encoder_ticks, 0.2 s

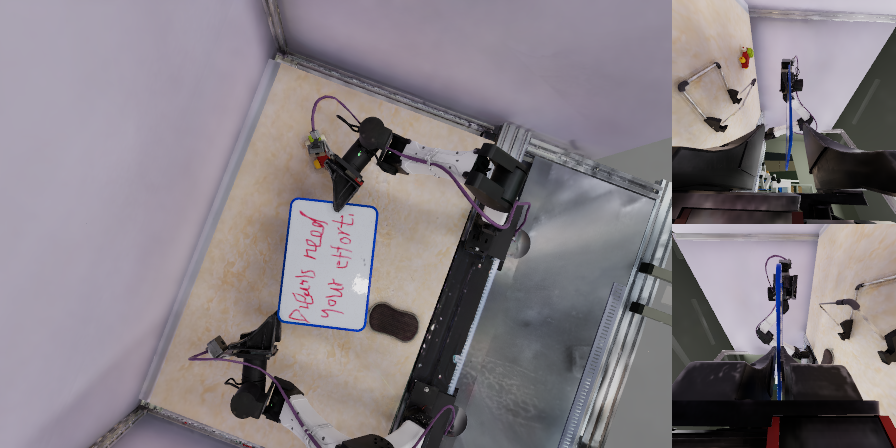R joints -6 111 67 42 -76 87, 429 -175 241, 33 94 -1, -1 0 -100, 5. L joints 0 123 81 42 73 -91, 479 132 223, 29 -96 -1, 4 0 100, 60. Camera 404 -98 1126, 1 -4 -100, -94 -35 0
1983,3306,2808,2521,1178,3036,5,2043,3451,2964,2531,2877,1007,60

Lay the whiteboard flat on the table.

1984,3244,2718,2557,1185,3040,0,2074,3414,2941,2518,2929,1034,60
